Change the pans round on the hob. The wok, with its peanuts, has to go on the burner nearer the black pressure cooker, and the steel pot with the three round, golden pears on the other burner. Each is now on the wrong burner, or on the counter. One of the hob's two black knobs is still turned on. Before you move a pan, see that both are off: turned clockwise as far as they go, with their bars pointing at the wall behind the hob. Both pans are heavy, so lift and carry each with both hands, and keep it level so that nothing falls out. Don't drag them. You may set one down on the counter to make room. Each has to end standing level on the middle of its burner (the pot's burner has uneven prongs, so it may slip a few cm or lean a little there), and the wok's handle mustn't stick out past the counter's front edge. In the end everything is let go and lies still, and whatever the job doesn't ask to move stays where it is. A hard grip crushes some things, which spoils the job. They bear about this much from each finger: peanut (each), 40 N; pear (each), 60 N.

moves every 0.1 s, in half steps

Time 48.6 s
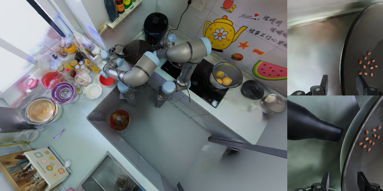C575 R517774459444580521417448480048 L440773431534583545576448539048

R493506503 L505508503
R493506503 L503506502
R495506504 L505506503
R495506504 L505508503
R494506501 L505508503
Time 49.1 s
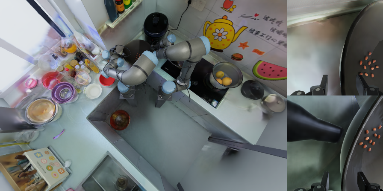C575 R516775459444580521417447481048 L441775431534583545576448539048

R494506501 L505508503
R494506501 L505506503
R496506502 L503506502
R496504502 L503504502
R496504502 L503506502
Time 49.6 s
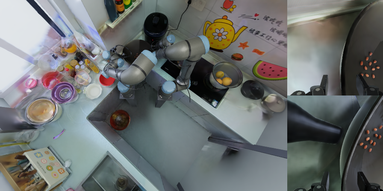C575 R515776459444580521417447481048 L441776432534583545576448539048

R496504502 L503506502
R496504502 L503506502
R496504502 L505504503
R496504502 L505504503
R496504502 L503506502
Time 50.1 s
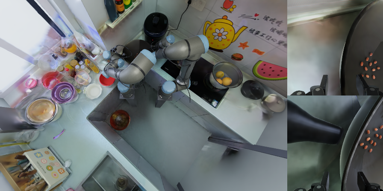C575 R514777460444580521417447481048 L442777433534583545576448539048

R496504502 L503506502
R496504502 L503506502
L503504502
hold
hold
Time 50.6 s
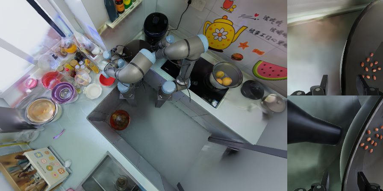C575 R514778460444580521417447481048 L442778433534583545576448539048

hold
hold
R500500500500500500460 L501500498498500499460
R500500500500500500460 L501500498498500499460
R500500500500500500460 L500500500498500499460
R500500500500500500470 L499498502500500500471
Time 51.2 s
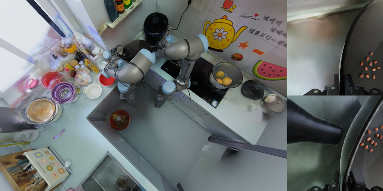C575 R514778460444580521418447481012 L443778433535583544575447539011

R500500500500500500484 L497498501500500500486
R500500500 L500500500
R500500500 L500500500
R503500499 L507488497
R501496498500500500514 L503488495500500500514
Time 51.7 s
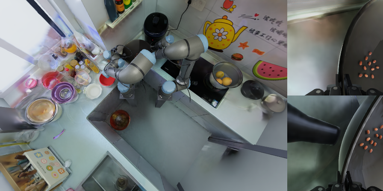C575 R513778460444580521417447481007 L443777433535583544575448539009

R501496498 L501490498
R498496499
R500498500500500500491 L499498502500500500490
R500498500500500500486 L499498502500500500486
R500498500500500500488 L499498502500500500487
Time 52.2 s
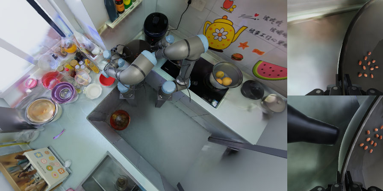C575 R514778460444580521417447481008 L443776433534583544576448539009

R498498499
hold
R498490499502500501492 L503492499501500498491
R498482499502500501492 L503484499501500498491
R502466494500500500492 L506466495501500498492
R504454491 L510454492
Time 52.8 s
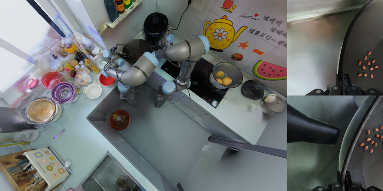C575 R514774459444581521417448481007 L444773432535583544575448540008

R512442482 L517444482
R519438476 L523442477
R513458480 L517462482
R504482491 L506482495
hold
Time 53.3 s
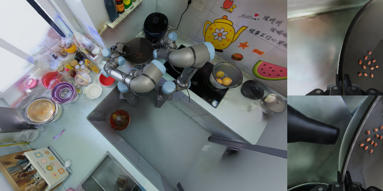C575 R517766456445580521417448481007 L446765429535583544575447539008

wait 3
R507498493 L509496497
R517496485 L518494491500502500492
R525494481501502503493 L525494488
R525494481 L526496486500504500492
R522494481 L525498488
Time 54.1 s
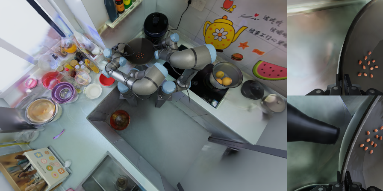C575 R521765452444580522417447482007 L450763427535583544576448538008

R524494482500502500493 L526498486
R524494482 L528496487501502498492
R527494482 L528496487
R527494482 L528496487501504498492
R527494482500502500493 L528496487
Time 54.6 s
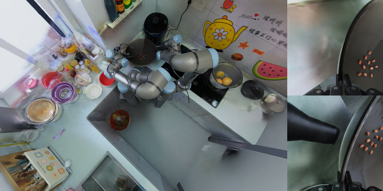C575 R527764448444580522417447483007 L456763424536583543576447537008

R527494482 L528496487
R527494482 L528496487500502500492
R518496488502502501493 L520498492
R518496488 L520496492
R521494487 L523498491
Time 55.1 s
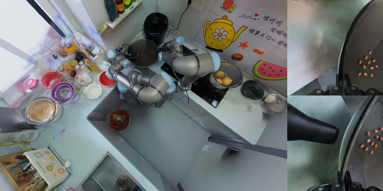C575 R532763445445580523417447485006 L461762421536583543577448536008

R527492485 L529496489500502500492
R527494485500502500494 L529496489
R527494485 L531496487500504500492
R528494483 L531496487
R527494485 L529496489
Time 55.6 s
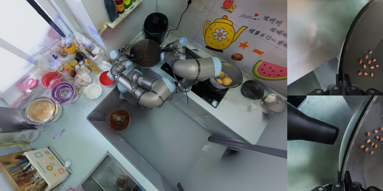C575 R539762442445580524416447485006 L467761419537583542578448535007

R527496485500502500494 L529496489
R518496488 L520498492
R520496489 L522498493499502497492
R522496489 L524498492
R529496489 L533496491
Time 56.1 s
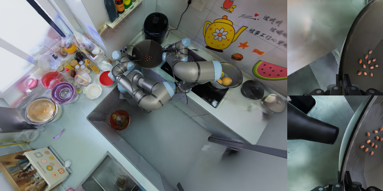C575 R544762439446580524416447486006 L472760417538583542578447534007

R529494489 L533496491
R529494489500502500494 L531496490500502500493
R528492487 L531494490
R528492487 L531494490
R528494487 L531496490
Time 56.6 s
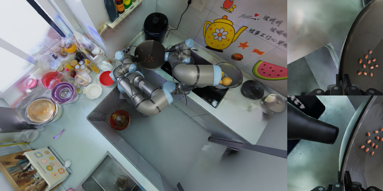C575 R551761436446581525416447487006 L479759415538583541578447534007

R519494494 L522498493
R519494494 L523498494
R523494494 L526496494
R530494491 L533496494500502500493
R529492493 L533494494
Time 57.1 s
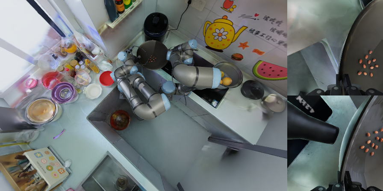C575 R557760434446580525416447487006 L485758413538583541578448534007

R529492493502502501494 L533496494
R529492493 L533496491
R529494493 L533496491
R530494491 L534496492
R521494495 L525498495
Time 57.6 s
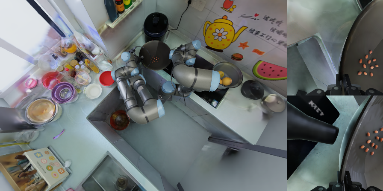C575 R564759432446580526416447488006 L492757411538583541578448533007

R519496496 L525498495
R521494497 L527496496
R531494497 L535496495
R531494497 L535496495
R531496497 L534496492
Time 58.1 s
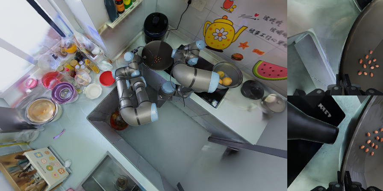C575 R570758431446580526416447488006 L498757411538583541578448533007

R531496497 L533496494
R531494497 L535496495
R531494497 L535496495
R520496499 L525498495
R519496501 L524496497
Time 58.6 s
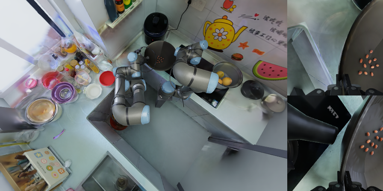C575 R577757431446580526416447488006 L504756409538583541578448534007

R523496501 L527494499
R530496501499498502494 L536494498
R530496501 L534492499
R530496501 L534492499501498498493
R530496501 L534492499
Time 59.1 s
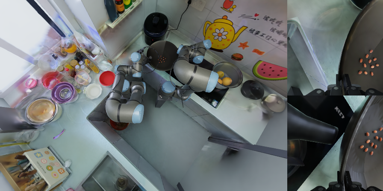C575 R584757431445580525416447487006 L511755409538583541578448534007

R530496501500498500494 L534494499
R530496501 L534492499
R520496499 L524494500
R521498502 L524494500
R522496503 L526494501
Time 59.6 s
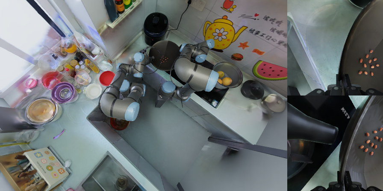C575 R590756431445580524416447487006 L517755408538583541578448535007

R530496506500498500494 L536492500503498499493
R530496506 L535492502
R530498506 L535492502
R531498504500498500494 L535492502
R531496504 L535492502500498500493
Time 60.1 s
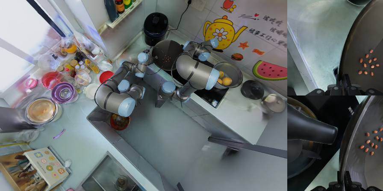C575 R597755432445580524416447485006 L525754408537583542577448535007

R531496504 L535492502
R519498503 L525492502
R521500505500498500494 L525494502
R524498507 L528494502
R530498509500496500494 L537492503501498498493
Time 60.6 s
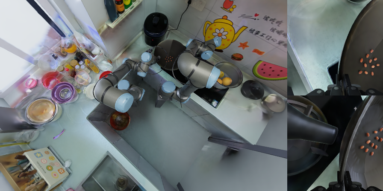C575 R602754433445580523416447484006 L531754409536583542577448536007

R530498509 L537492503
R530498509 L535492505
R530498509499498502494 L535492505501498498493
R530498509 L534492504
R530498509500496500494 L535492502
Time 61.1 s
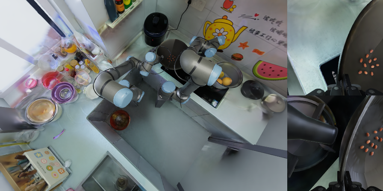C575 R609754435444580522417447483006 L538753409535583543576448538007

R521498505 L524494504
R522498507 L527494504501498498493
R523498509 L528496505
R529498510500498500494 L535494505
R529498510 L534494506500498500493
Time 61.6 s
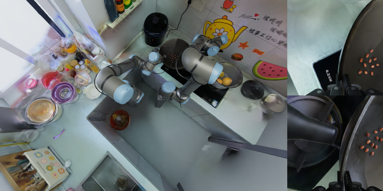C575 R615753437444580521417448481006 L544753410535583544576447539007

R529500510499496502494 L534492506
R529500510 L535494505
R529500510 L534494504501498498493
R529498510500498500494 L535494505
R520498509 L525494505
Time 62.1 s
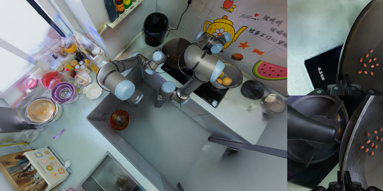C575 R622753440443580520418447480006 L552752411534583544575447541007

R522500507 L525496505500498500493
R523500509500498500494 L528496505
R529500510 L535496505
R529500510500496500494 L534496506501498498493
R529500510 L534494506
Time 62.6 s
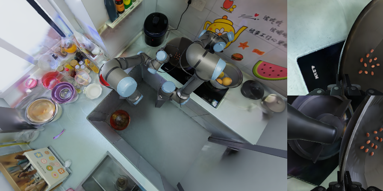C575 R628753442443580519418447478006 L558752412533583545574448542007

R531500511 L534494506
R529500510500498500494 L534494506501498498493
R531500511 L534496506
R520500509 L525496505
R521502505 L524496504502498501493
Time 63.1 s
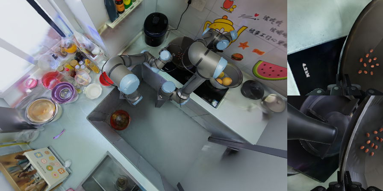C575 R634753444443580518418447477006 L564752413533583545573447543007

R524504504498498499494 L528498502
R531506504 L537500503
R530506506 L535502505
R533504505 L535500505
R530504506 L534498504501498498493
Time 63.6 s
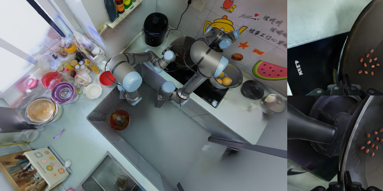C575 R640754446443581517418448476006 L571753414532583546573448544007

R530504506500498500494 L534498504
R527504506 L532498502
R522502503 L527498504
R517508500 L519502501
R514512497 L516508498
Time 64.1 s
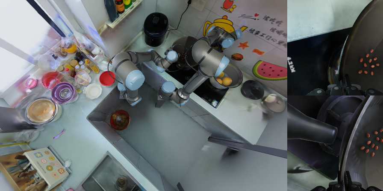C575 R645755446443581517418448476006 L577754414531583546573448544007

R512516496 L516510498
R514512497 L516508498
R511512498 L514506500
R511510498 L513506499
R509510497 L512506501
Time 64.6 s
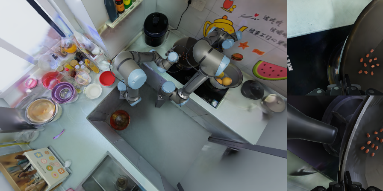C575 R648757446443581517418448476006 L579757414531583546573448544007

R509508497 L510504500
R507508497 L510502500
R507508497 L510502500
R507508497 L509502501
R506506499 L509500501
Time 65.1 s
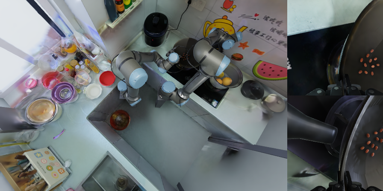C575 R650759446443581517418448476006 L581758414531583546573448544006

R506506499 L507500500
R504504498 L507498500
R504506498 L507500500
R504504498 L507500500
R504506498 L507500500
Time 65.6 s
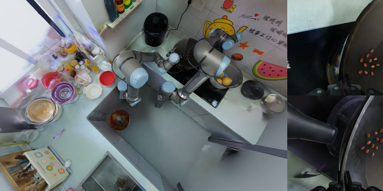C575 R650760445443581517418448476006 L582759413531583546573448544006

R504504498 L507498500
R504504498 L506498502
R506504499 L506498502
R504506498 L507500500
R506506499 L507500500
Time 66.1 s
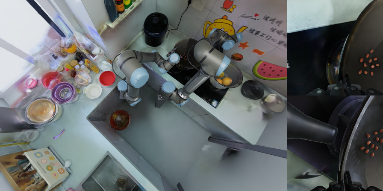C575 R651761445443581517418448476006 L582760413531583546573448544006

R506504499 L507500500
R503504499 L506498502
L504498501
L503496502
L503496499
L503496499
L502496501
L502496501
L502496501
L502496501
R501502498 L503498499498502496493
R499504497496500499494 L503498499495502497493
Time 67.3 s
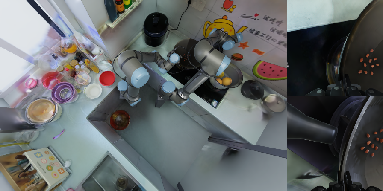C575 R652762445443581517418448476006 L583761413532583545573447544007

R499506497494500498494 L503500499495502497493
R498506499492500497494 L502500501494500498493
R498504499
R498504499496500499494 L502498501495500497493
R498506499494500498494 L502496501495500497493
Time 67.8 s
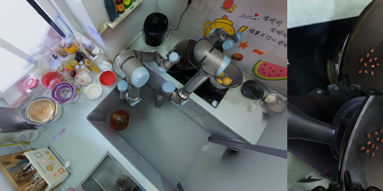C575 R652763445445582514417448478006 L583761413534584542572448546006

R498506499491500499494 L502498501493500496493
R498506499494500498494
R498504499494500498494 L502498501495500497493
R499506497494500498494 L503498499495500497493
R498504499494500498494 L503498499495500497493
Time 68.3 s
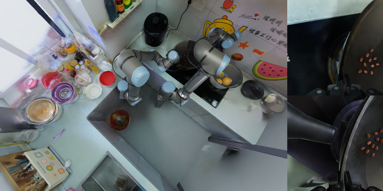C575 R652764444446584509416449481006 L583762413535586538571449549006

R498504499 L502498501
R497504501 L501498503
R497504501 L502498501
R497506501 L502500501
R498508499 L500504500
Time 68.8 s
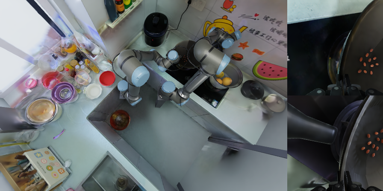C575 R653764444447584509416449481006 L584762413536586537571449549007

R497506498
R500500500 L500500500
R500500500
hold
hold
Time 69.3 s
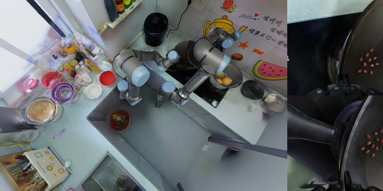C575 R653764444446584509416449481006 L584763413536586537571449549006

hold
R500500500501500498538 L500500500500500500537
R500500500501500498538 L500500500500500500537
R500500500501500498538 L500500500500500500537
R500500500500500500525 L500500500500500500524
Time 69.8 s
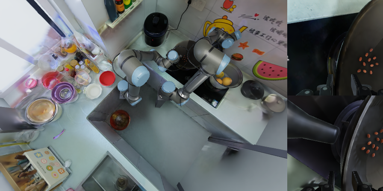C575 R653764444447584509416449481037 L584762413536585537571449549038

R500500500500500500513 L500500500500500500512
hold
hold
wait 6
R511480498 L491482492
R522462496 L482464483
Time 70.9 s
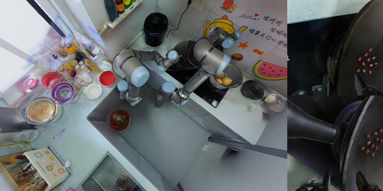C575 R654762444447584509416449481044 L583760412536585537571449549044

R531430487 L473436472
R528414480 L469422467
R522396471 L475402473
R517390471 L484390482
R513394470 L492392490
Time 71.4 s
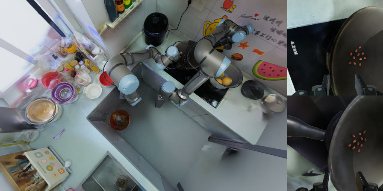C575 R659741439447584509416449481044 L578740407536585537571449549044

R514402473 L494400491
R510442482 L498442496
R506474492 L498476499
hold
hold
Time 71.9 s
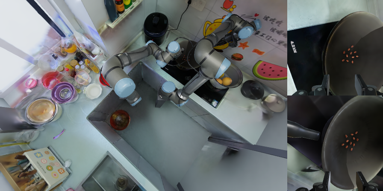C575 R660732436447584509416449481044 L577730406536585537571449549044

hold
hold
hold
hold
hold
